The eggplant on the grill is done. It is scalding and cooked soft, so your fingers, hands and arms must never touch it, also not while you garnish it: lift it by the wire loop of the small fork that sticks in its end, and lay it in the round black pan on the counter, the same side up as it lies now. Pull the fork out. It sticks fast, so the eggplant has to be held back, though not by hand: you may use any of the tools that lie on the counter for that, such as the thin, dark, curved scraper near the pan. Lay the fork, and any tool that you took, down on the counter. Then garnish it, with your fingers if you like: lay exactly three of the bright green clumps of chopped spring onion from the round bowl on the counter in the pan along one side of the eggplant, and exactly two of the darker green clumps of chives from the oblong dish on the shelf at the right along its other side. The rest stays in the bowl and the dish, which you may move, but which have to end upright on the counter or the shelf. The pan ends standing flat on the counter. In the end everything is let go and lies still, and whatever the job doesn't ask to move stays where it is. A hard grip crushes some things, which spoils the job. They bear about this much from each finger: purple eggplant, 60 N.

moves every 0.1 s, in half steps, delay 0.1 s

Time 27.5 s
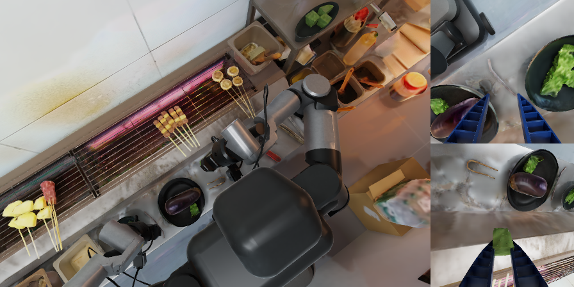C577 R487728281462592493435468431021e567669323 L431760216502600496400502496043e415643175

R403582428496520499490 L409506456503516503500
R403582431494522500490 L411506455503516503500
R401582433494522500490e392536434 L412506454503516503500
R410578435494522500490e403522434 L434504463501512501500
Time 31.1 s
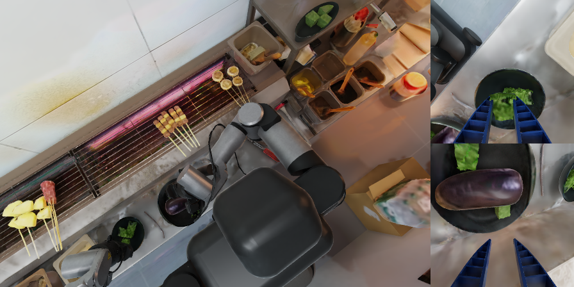C577 R459750261460592497421464452035e533677310 L409762202500600498401501514027e420641164

R600422566507472501500 L587500548497482497490
R600422566506474500500 L588500546496480499490
R598422564506476500500 L589500545496480499490
R594420569507476501500 L589500545499482499490
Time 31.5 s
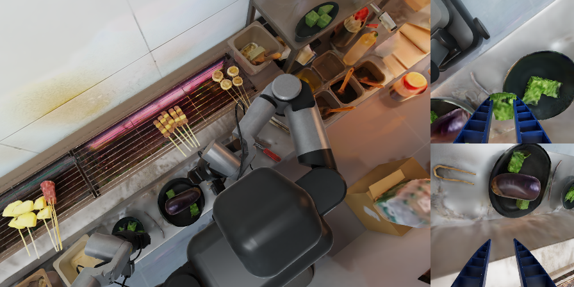C577 R480734274462592492432467435035e555660323 L426761211502600495400501495027e416642171

R590420576507476501500 L591502546499482499490
R584420583507480501500 L594502546496480499490
R585422585507486501500e647446465 L597504549494480497490
R591422582508490500500e640452447 L598506553494480497490
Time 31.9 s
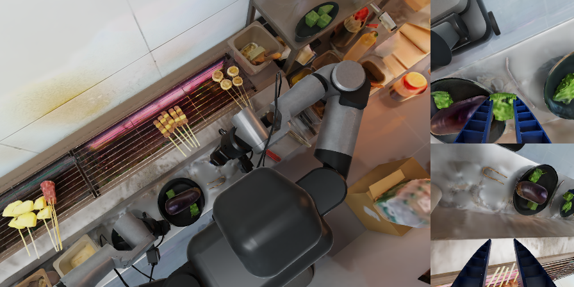C577 R500718288465593489445470422035e585644322 L444762220503600493403501476027e412647188

R600430574508498497510 L598504550496478499490e506532629
R602432573511504497510 L598500545496480499490e517532625
R603434577515510495506 L570498530497490500490
R601434583517516494500 L546496521497494500490
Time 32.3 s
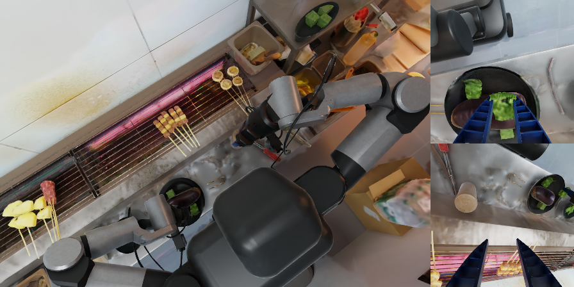C577 R520704302467594494447476419044e610632308 L464762229505599489408500460027e413653211

R594434590518520495500 L522498509
R588432596520524496500 L506500505
R587432595520526496500
R587432592518526498500e518460422
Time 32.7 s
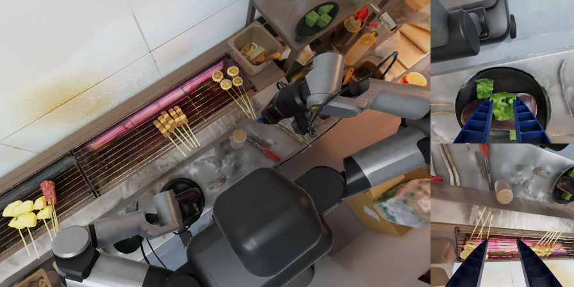C577 R540690321471595510435488425045e623624289 L468762230505599488409500458027e414655217

R587434595518524498500e510458427
R593438597517526497500
R587446600517522499500
R583454607517520502500
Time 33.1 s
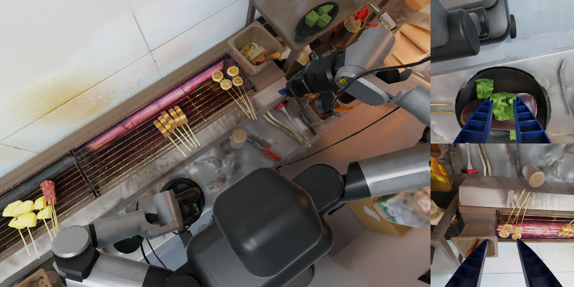C577 R557676341475593527423498436045e625618278 L468762231505599488409500458027e414655217

R576468615516516504500
R574478621516512504500e489494517
R567492622513506504500e486502536
R564504625510504504500
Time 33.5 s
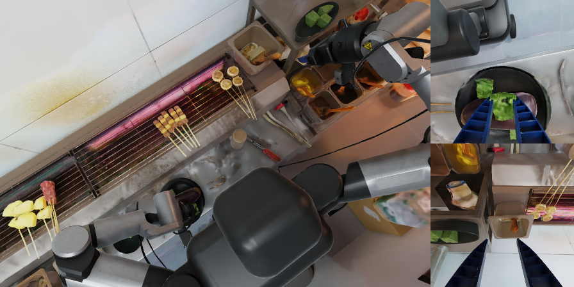C577 R573669365475588541418504443045e624619280 L468762231505599488409500458027e415655217

R555514628509502505500
R551518633509500505500
R545520624509500505500
R542520613509500505500
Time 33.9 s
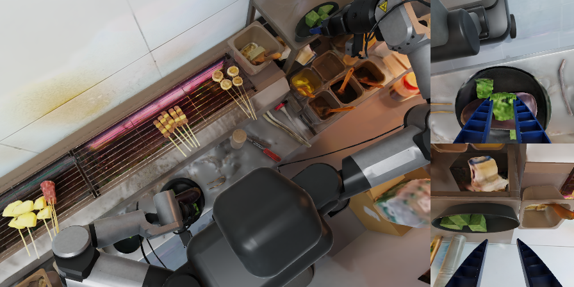C577 R584671392472583548418506443045e620625294 L468762231505599488409500458027e415655217

R530514580504500504500
R516506550502500504500
R502498524
R497500509
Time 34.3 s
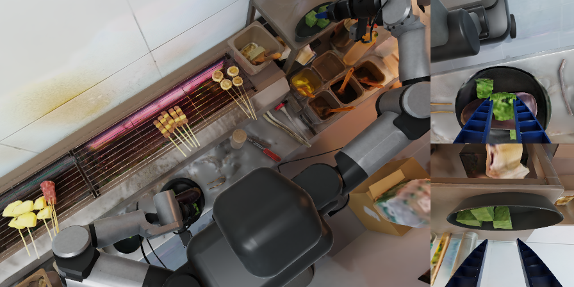C577 R590673407471581550418506443045e614633306 L468762231505599488409500458027e415655217

hold
hold
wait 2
R494516503 L501510501
R493530507 L501520501500498500490
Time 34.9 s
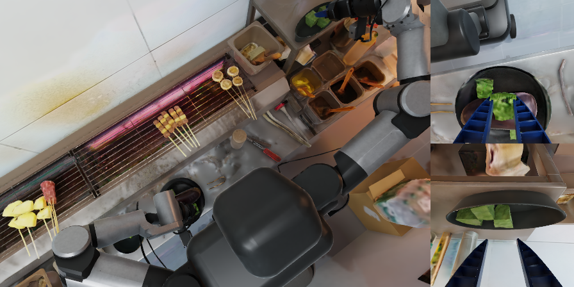C577 R589673408470581551418506443045e613633307 L468762231505599488409500458027e415656217

R495554509 L504538501500496500490
R493568513 L506552500
R495562509 L504552496499498499490
R497546506 L503546494
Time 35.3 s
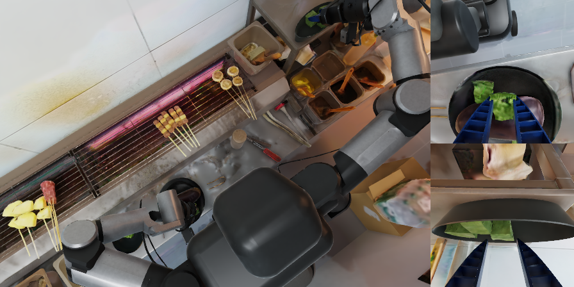C577 R587683410470580551418506443045e613635307 L468770233505599490410500457027e416661219

R499526504500500500467 L501536496
R499516501500500500467 L503528494
R501508499499500499481 L501516496500498500514
R501506499499500499488 L503510494500498500511
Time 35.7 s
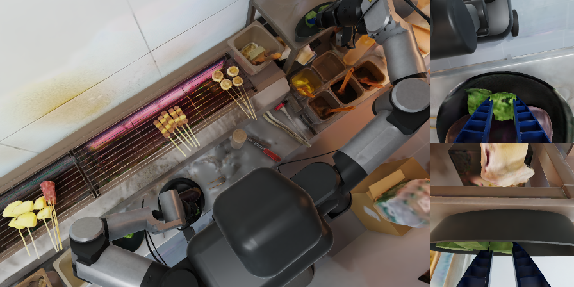C577 R587687411470580551418506442025e613636308 L468777233505599489410500456028e416667220

R501488499499500499488 L501506496499500499507e497514489
R501470499499500499489 L500504494e497512486
R500438500 L500482497
R500416497 L500464497
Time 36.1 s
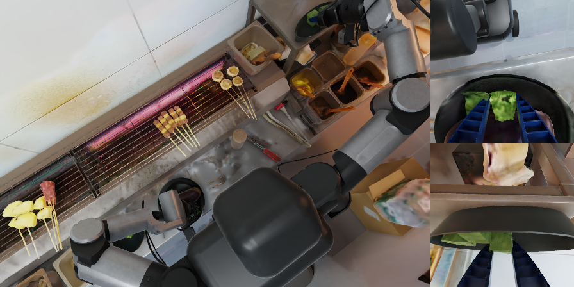C577 R588684410471582550419507442024e612636308 L469777232506599489410500456038e416667219

R491422478 L496432502
R483442457500502503490 L490410505501498501500
R477470419494502497490 L456432500503486503505
R468488391491502495490 L425462490504474504505
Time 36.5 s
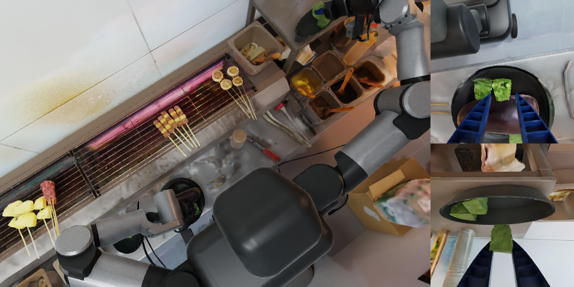C577 R585670404470581550418505444024e614631304 L466764232506599489411500454038e414658213

R466500370490500490490 L391484467503460508500
R463500364488500492490 L374494451503452508500
R456502363488500492490e514436409 L361502447503448506500
R450504366488498492490e504440414 L360506451503446506500
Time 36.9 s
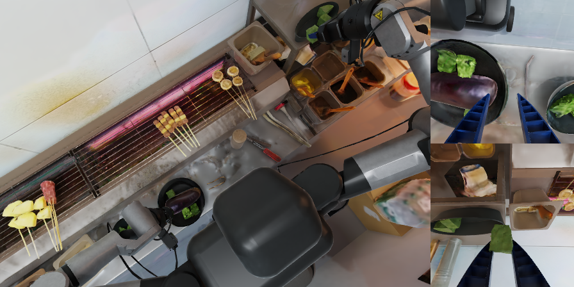C577 R577668378474586544417503445024e622621287 L444760226503600494428498431042e412648191

R447522369485494489490 L358508453503446506500
R439528372484490493490 L358508453503448506500
R431538378484486496490 L367506455503450506500
R425542387484484496490 L380506459504454504500
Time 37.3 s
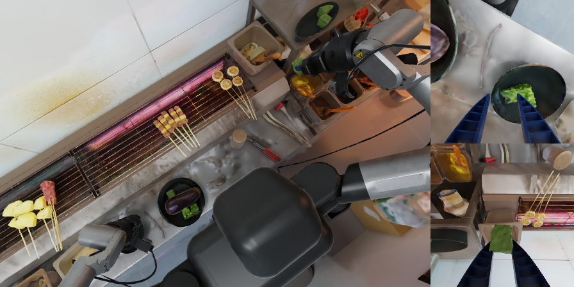C577 R565672351476591533419500441024e623614275 L415761218502600498458499409042e415643174

R418554394483480498490 L415504470503468503500
R416562400482476499490 L445504476501480501500
R414570401480474501490 L478504488500490500500
R413570403480474501490 L493502490
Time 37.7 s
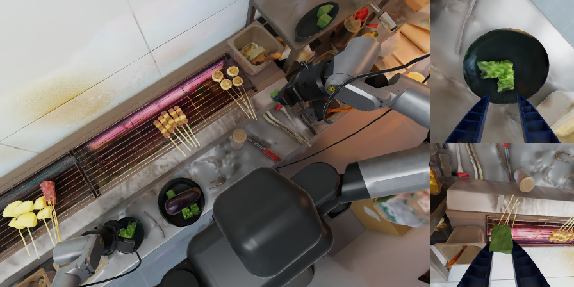C577 R547683330473594518429493430024e622615278 L399762213500600500477500403042e416643171

R413570405482474502490e476526579 L501502496
R412570404482474505490e471552599 L503502497
R409572410482480505490 L503502497
R404572413483482503490 L501502496
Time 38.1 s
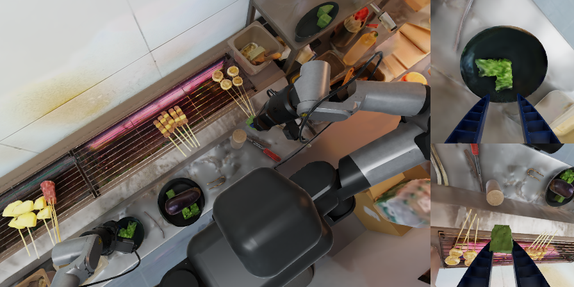C577 R529698312469595503441483421024e616625296 L398762213500600500478500402042e416643171

R391570415486488506490e384672633
R385570418487494505490
R398576419492500500490
R407580418494506497490
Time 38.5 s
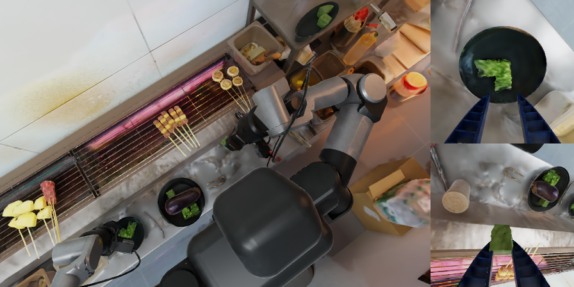C577 R508713297467594494443475422024e594655321 L398762212500600500478500402042e416643171

R419586411497514497490e353558516
R423590409498520496490e349550498
R422590416501520493490
R415590427501522493490
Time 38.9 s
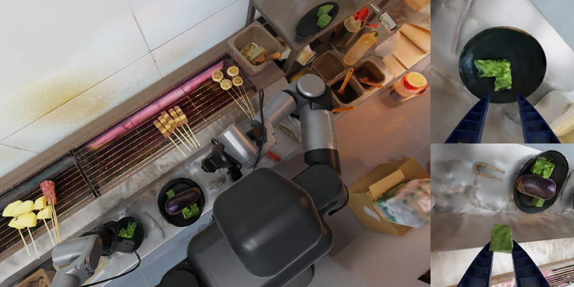C577 R489730281467594498432475431024e563669323 L398762212500600500478500402042e416643171

R411590431500524494490
R410590432501526496490e373532431
R416584438503524497490e387516428
R420576448506522497490
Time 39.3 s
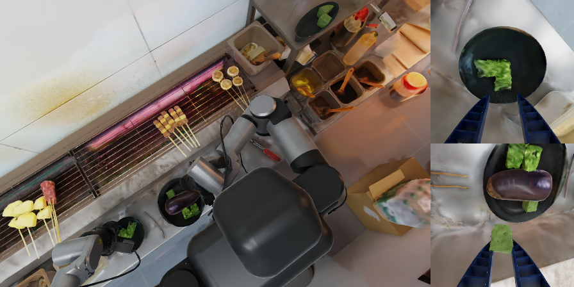C577 R470748268470595505419477446024e537680312 L398762212500600500478500402042e416643171

R444556464503516497490
R467536474500510497490
R487516491e477482487
R497506494e486478500
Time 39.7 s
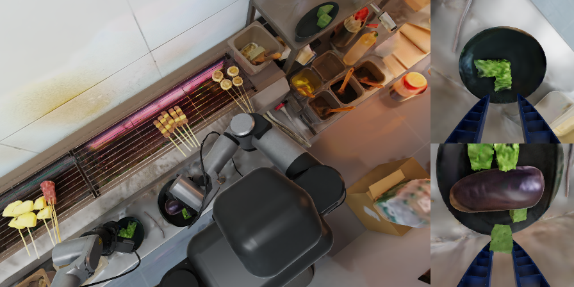C577 R460758261472596509413479455024e524683300 L398762212500600500478500402042e416643171

R497498506
hold
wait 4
R500512500 L500510500
R499522499 L501518501
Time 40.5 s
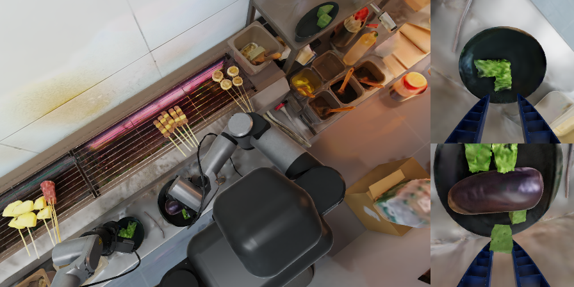C577 R459758261472596510413479455024e523680300 L398762212500600500478500402042e416644172

R500542497e493494496 L500538500500498500500
R501554496499498501490e493496493 L500556500
R500550503 L501554496499498501500
R501546501 L503546497
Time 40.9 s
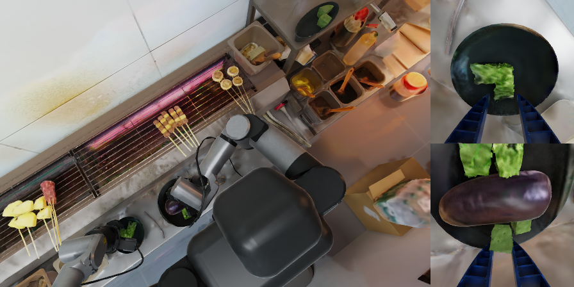C577 R459767261471595509414478454024e522681299 L398771213500600501479501402042e414647176

R503538497 L501534499
R503530500 L501526499
R501518499500500500514e494498495 L499516499500500500470
R501512499500500500512e493492496 L500510500500500500470
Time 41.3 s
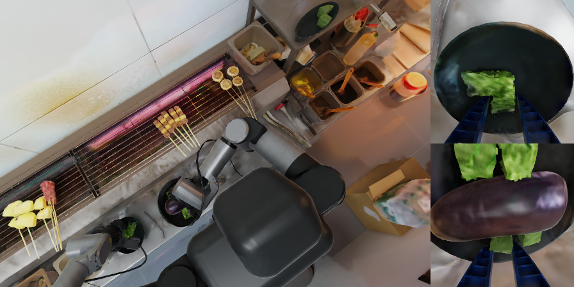C577 R459773261471595509414478455026e522683298 L399777212500600500480500402036e412651179

R499504499501500501508 L499506501500498500482
R500502500 L500504500500500500487
R500482500 L500486500500500500488
R500464500 L500468500500500500488
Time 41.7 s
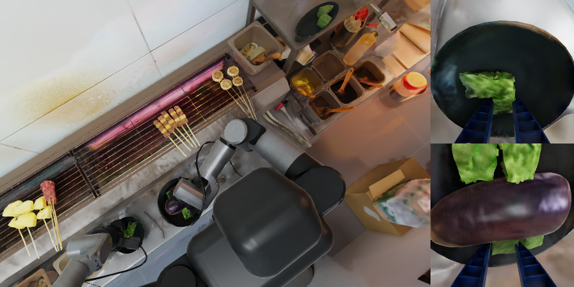C577 R459774261471595509414478455035e522682298 L399777212500600500480500402025e413650179

R499426501 L499438504
R504398501500498500500 L497418509
R533404520497488503525e523422554 L515430514501508499490
R564424537496480504525e556422577 L533450517500516500490
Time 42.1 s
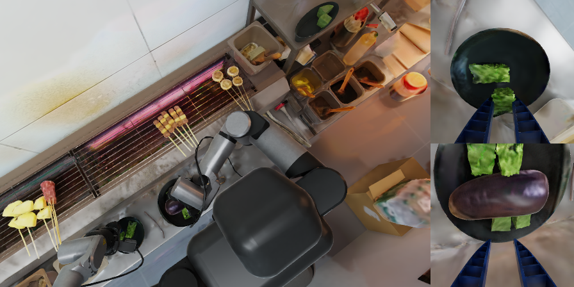C577 R462759261471595508414478454041e524674303 L400765211500600499479499402025e415645173

R597440560497476503513 L574476526499534499490
R614448563494470503500 L605492535497546497490
R621452567494472503500 L629500538496554493490
R624452566494474503500 L636500539496558493490
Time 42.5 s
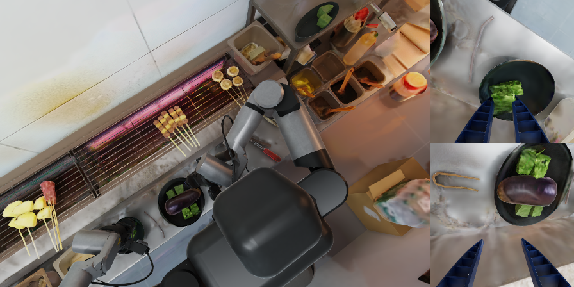C577 R481746272468595498426474438060e545659320 L416761216501600496455497411024e415644174

R615454564493476504500e695452526 L639500539496560493490
R607458561493478504500e692454496 L639500539497560492490
R575472543496488504500 L626500535497554492490
R545482531499496504500 L613500531498550493490e498524619
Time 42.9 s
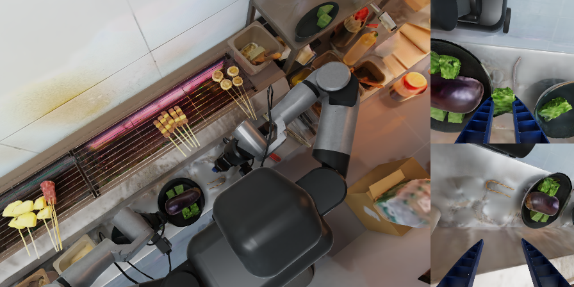C577 R503737284466593488440469427060e580649325 L445762223504600491423498437024e412648189

R522492509 L577500523498536496490e505516592
R507498507 L546500513499522499490
R501500499 L520500508500508500490
L507500504
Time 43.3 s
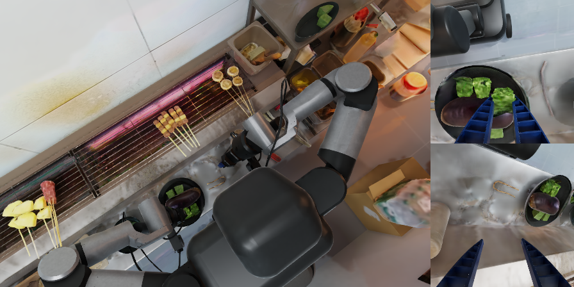C577 R507736287465593487441468426060e589645322 L459762227505599489411499455024e412652205

hold
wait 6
L500508503500502500490
L499516504500504500490
L497532506500506500490
